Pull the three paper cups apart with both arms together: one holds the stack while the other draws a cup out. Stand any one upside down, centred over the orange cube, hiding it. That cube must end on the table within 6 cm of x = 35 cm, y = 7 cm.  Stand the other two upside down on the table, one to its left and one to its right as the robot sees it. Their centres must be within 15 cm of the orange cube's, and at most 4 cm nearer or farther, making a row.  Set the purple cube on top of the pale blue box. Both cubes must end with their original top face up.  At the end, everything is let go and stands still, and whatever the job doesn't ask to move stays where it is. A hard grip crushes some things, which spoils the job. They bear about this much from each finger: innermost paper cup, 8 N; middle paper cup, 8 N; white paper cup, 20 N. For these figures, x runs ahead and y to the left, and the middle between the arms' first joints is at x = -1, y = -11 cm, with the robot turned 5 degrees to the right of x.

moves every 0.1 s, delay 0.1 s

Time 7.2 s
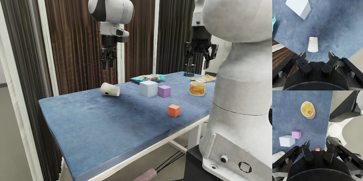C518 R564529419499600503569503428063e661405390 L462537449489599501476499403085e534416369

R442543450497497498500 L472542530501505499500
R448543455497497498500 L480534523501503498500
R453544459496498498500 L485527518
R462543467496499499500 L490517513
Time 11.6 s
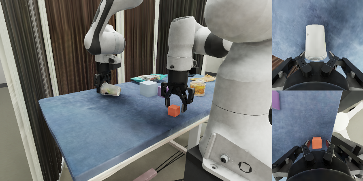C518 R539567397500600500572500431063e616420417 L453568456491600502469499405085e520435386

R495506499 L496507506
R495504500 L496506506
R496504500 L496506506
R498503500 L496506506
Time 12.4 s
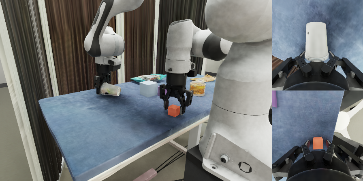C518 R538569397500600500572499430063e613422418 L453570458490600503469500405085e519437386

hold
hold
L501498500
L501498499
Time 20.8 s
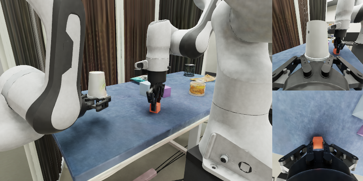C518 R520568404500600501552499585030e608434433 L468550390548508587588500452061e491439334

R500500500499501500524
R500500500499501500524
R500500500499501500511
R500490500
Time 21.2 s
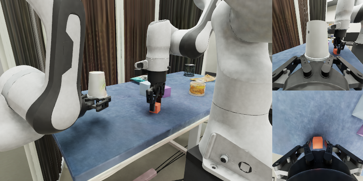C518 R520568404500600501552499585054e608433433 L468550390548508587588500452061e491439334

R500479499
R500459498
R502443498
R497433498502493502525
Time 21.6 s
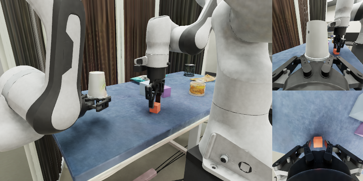C518 R519563404499600499554501584054e610431433 L468550390548508587588500452061e491439334

R493430499504486505525
R482443497507476511524
R474456496508468515511
R467471494506463519500
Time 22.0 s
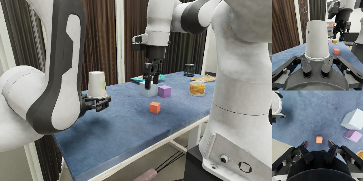C518 R514543404491600503541501591079e618422429 L468550390548508587588500452061e491439334

R462481495505460522500
R460487495502459523500
R459488496500458523500
R456488494497458524500
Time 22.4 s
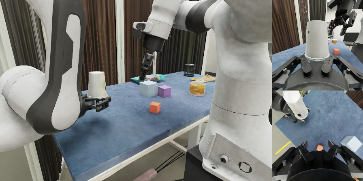C518 R503535402468595501504500600079e620421429 L468550390548508587588500452061e491439334

R453489491494458524500
R450490489490458523500
R446489489487458523500
R441486489483458523500
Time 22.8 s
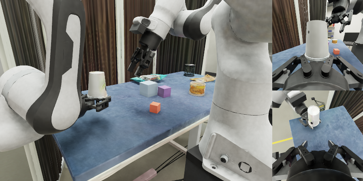C518 R494531400452586482462498592079e620428440 L468550390548508587588500452061e491439334

R438484491479460523500
R440486492477464519500
R443488492476468516500
R448493487478475512500
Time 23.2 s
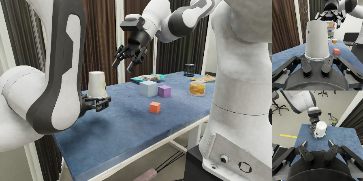C518 R482526397452573452428497569079e617453461 L468550390548508587588500452061e491439334

R453498481482482509500
R462502480487490505500
R469503481492495502500
R478502489495497501500e480512485
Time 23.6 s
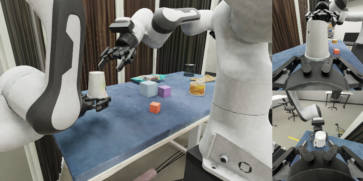C518 R473525391457561434416499554079e612475465 L468550390548507587588500452061e491439334

R484500498497499500500e488505490
R488501507
R490503511
R491503511
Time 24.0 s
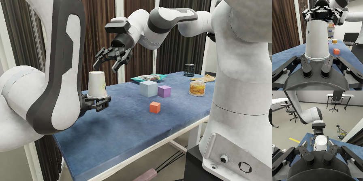C518 R470524387457559431415500553079e608477462 L468550390548507587588500452061e491439334

R492503510
R493504508
R494504504
R496503500
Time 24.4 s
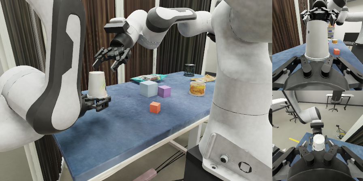C518 R469524390457559431415501553079e608477462 L468550390548507587588500452061e491439334

R498503497
R499502497
hold
hold
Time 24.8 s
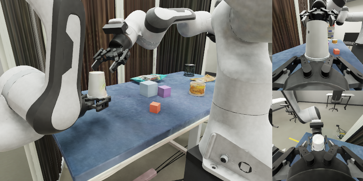C518 R468525390458559431415501553079e607477461 L468550390548507587588500452061e491439334

hold
hold
R501498500
R501498500
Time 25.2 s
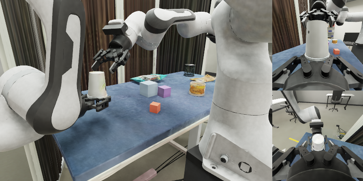C518 R468525390458559431415501553079e607478461 L468550390548507587588500452061e491439334

R501497500
R501497500
R501498500
R501498500
R501499501
R502500500
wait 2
R502501499
R502501499
R498505492
R493510486
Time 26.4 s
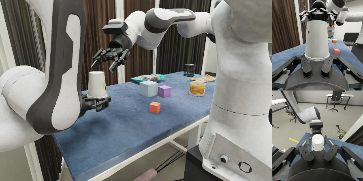C518 R468525390457559431415501553079e607478461 L468550390548507587588500452061e491439334

R488514480
R483518476
R480518479
R479516484
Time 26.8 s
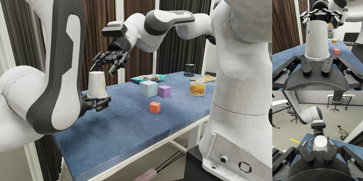C518 R467528384459558429415503552079e605480460 L468550390548507587588500452061e491439334

R479512490e482497479
R482509493e484495481
R483507494
R484504495
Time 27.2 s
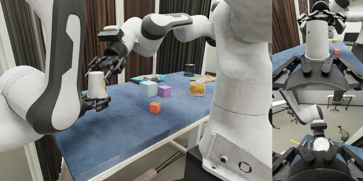C518 R464531379459557429415503552079e601481456 L468550390548507587588500452061e491439334

R485501498
R487500500
R489500503
R490501504
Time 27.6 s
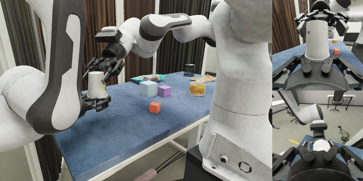C518 R463532377458557429415502552079e600482454 L468550390548507587588500452061e491439334

R490501504
R491501503
R492500502
R494499501
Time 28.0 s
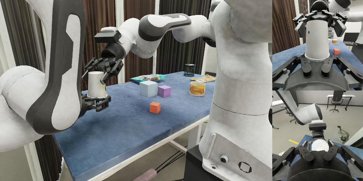C518 R462532378458557430415502553079e599481453 L468550390548507587588500452061e491439334

R497498501
R499498502
R501499502
R502501502
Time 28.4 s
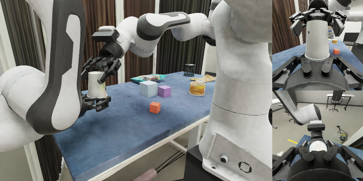C518 R460531378457559431415500553079e598480452 L468550390548507587588500452061e491439334

R503502500
R503503499
R503502499
R503500499
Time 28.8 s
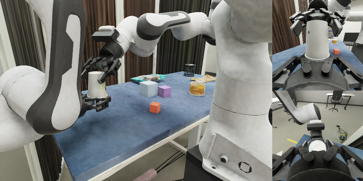C518 R460532379457559432415500553079e598479452 L468550390548507587588500452061e491439334

R502500498
R502499498
R502499498
R502499498
R502499498
R502499499
R502499499
hold
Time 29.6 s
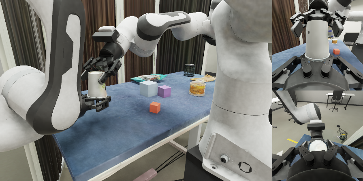C518 R460532378457559432415501553079e598479452 L468550390548507587588500452061e491439334

hold
hold
hold
hold
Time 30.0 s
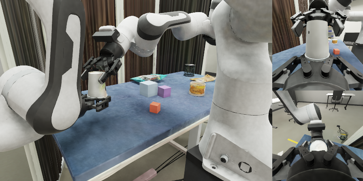C518 R461532378457559431415501553079e598479452 L468550390548507587588500452061e491439334

hold
hold
hold
hold
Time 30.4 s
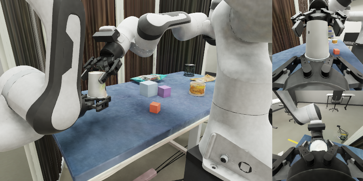C518 R461532378457558431415501553079e599480452 L468550390548507587588500452061e491439334

hold
hold
R499500501500499501467
R499500501500499501467
R499501501500499500468
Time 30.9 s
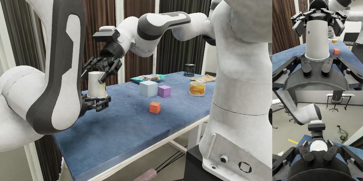C518 R461532378457558431415502553070e599480452 L468550390548507587588500452061e491439334

R499501501500499501484
R499502500
Re498497498
Re498496497
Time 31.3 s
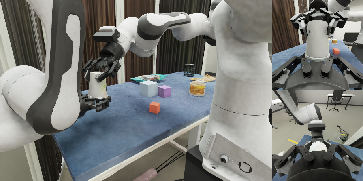C518 R461532378458558430415501553046e599480452 L468550390549508587587500451061e491439334

hold
R499497500
R499493501
R499489501
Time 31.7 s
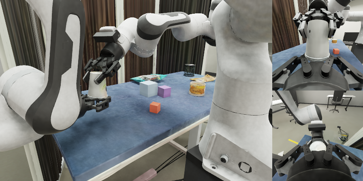C518 R461532378458557430415501552046e599480452 L468550390549508587587500451061e491439334

R499485501
R499475502
R500466503
R501459504
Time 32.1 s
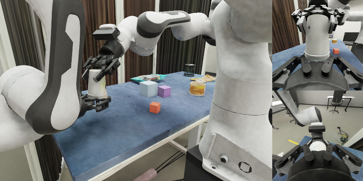C518 R460528378457556429415501552046e599479452 L468550390549508587587500451061e491439334

R502456505503501498500
R503454506503501497500
R504452506503502497500
R514455509504502496500
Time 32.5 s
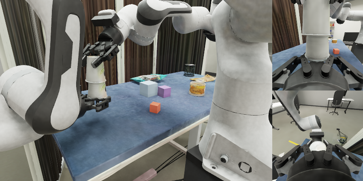C518 R460516378457555429414500551046e600474453 L468550390549508587587500451061e491439334

R524459512504502495500
R550479519506501494500
R572499524508501494500
R588522528508501494500
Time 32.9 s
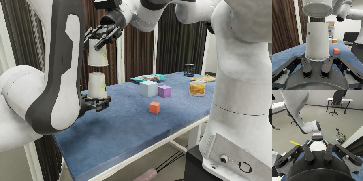C518 R464504381457557430414499551046e605466456 L468550390549508587587500451061e491439334

R594537529507502494500e572464542
R593548527505503495500e571473538
R590553524504503497500
R585556522504502498500
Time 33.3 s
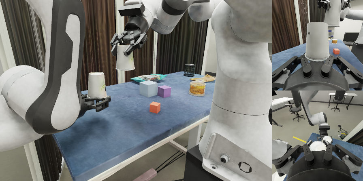C518 R488512390460561432414501551046e622460468 L468550390548508587587500452061e491439334

R580556522504502499500
R566556518504502500500
R554555514504502500500
R535551507504501500500
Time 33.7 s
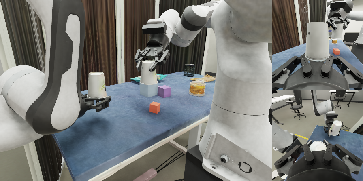C518 R509527397461562432414502552046e638461476 L468550390548508587587500452061e491439334

R520547502503501501500
R509537499
R503529497
R501522496
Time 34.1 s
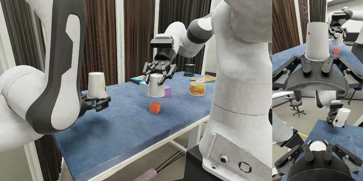C518 R516540399461564434415502552046e641463478 L468550390548508587587500452061e491439334

R500519496
R499513498
R499510499
R498507500
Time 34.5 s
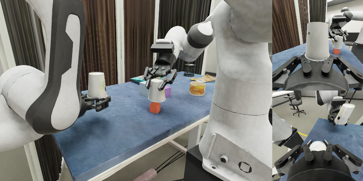C518 R516544398461564434414502552046e639464478 L468550390548508587587500452061e491439334

R498506501
R498505501
R498505501
R498505500
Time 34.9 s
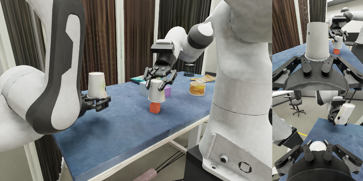C518 R516545398460564434414501552046e639465478 L468550390548507587587500452061e491439334

R499504499
R499502499
hold
hold
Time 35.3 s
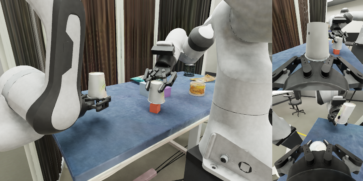C518 R516546398460563434415499552046e639466478 L468550390548507587588500452061e491439334

hold
hold
hold
hold
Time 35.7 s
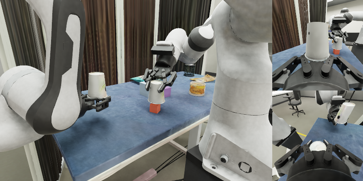C518 R516546398459563434415500553046e639466478 L468550390548507587588500452061e491439334

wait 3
R499499497
R498499494
R498499494
R498500496
hold
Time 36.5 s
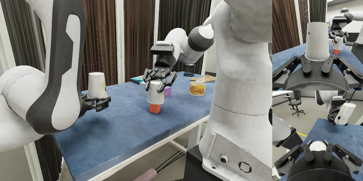C518 R515546396460563434415500552046e638466478 L468550390548507587588500452061e491439334

hold
R500500502
R501501502
R501501502
R501501502
R501501502
R501501502
R501501502
R501501502
R501501501
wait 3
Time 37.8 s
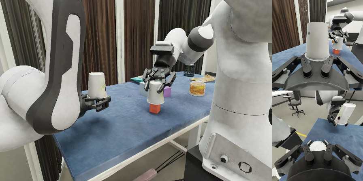C518 R515546396459563434415500553046e637466477 L468550390548507587588500452061e491439334

R501503501
R501507501
R501511501
R501513500
R500516498
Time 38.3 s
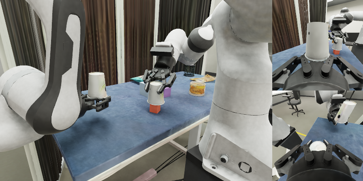C518 R515548397459564435415500553046e637466477 L468550390548507587588500452061e491439334

R499517496
R498517495
R497517495
R496515496
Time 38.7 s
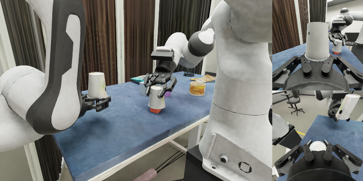C518 R516553398460565436416501554046e636466477 L468550390548507587588500452061e491439334

R495513495
R495509495498498502500
R495505494498498502500
R495503494498498502500
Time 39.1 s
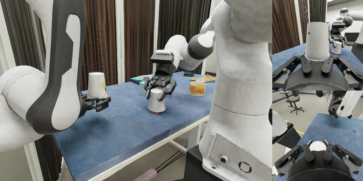C518 R516556398460566436416501554046e635467477 L468550390548507587588500452061e491439334

R495502494497498502500
R496502494497498502500
R496503493497498502500
R496503493497498502500
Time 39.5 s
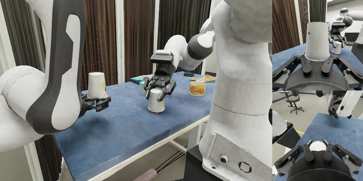C518 R516556398460566436416500554046e634467477 L468550390548507587588500452061e491439334

R497502494497499501500
R498501496
hold
hold
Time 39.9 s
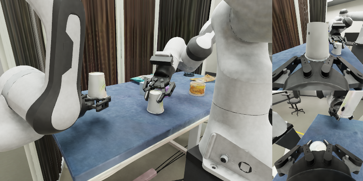C518 R515557396460564434415501553046e634471477 L468550390548507587588500452061e491439334

R501499502
R502499502
R502498502
R502498501
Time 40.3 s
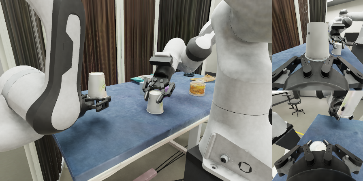C518 R515557396460563434415501553046e634472478 L468550390548507587588500452061e491439334

R502498501
R502498501
R502498501
R502499501
R502499502
R502499502
R502500502
R502500501
R502500500
R502500499
R502500499
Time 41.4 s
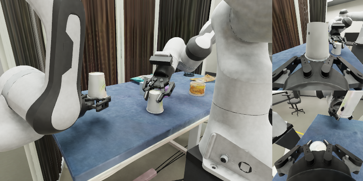C518 R515557397460564434415501553046e634471478 L468550390548507587588500452061e491439334

R502500498
R502500498
hold
hold
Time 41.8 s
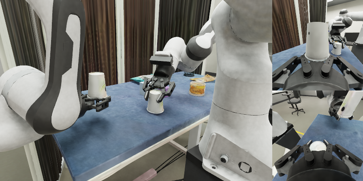C518 R515556397460564434415501552046e634471477 L468550390548507587588500452061e491439334

hold
hold
hold
R500500501500501500533
R500500501500501500533
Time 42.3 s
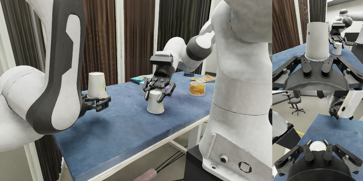C518 R515556396460564434415501552047e634471477 L468550390548507587588500452061e491439334

R500500500500500500532
R499500500500500501519
R499489500500500501507
R499477500
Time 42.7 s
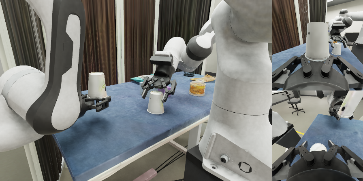C518 R515556397460564434415501552079e634470477 L468550390548507587588500452061e491439334

R496457500
R493441500
R474441499
R455447499
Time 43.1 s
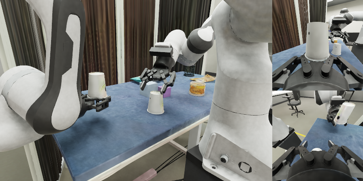C518 R513545396458563434415499553079e636467477 L468550390548507587588500452061e491439334

R433459499500500499500
R415468498
R409476497498500500500
R409479496
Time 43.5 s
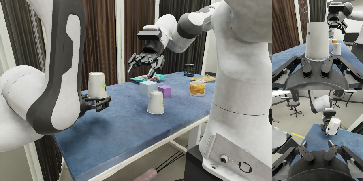C518 R498531396458564436415498553079e629462473 L468550390548507587588500452061e491439334

R419484493496499500500
R428490491495499500500
R444501483494499500500
R456512477494499499500
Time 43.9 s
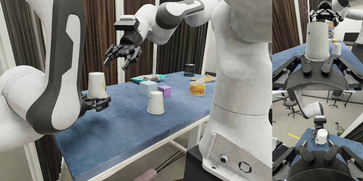C518 R476523393457565437415495553079e614463464 L468550390548507587588500452061e491439334

R466522475494499499500
R472528476494500498500
R475529479495500499500
R476528481495501499500
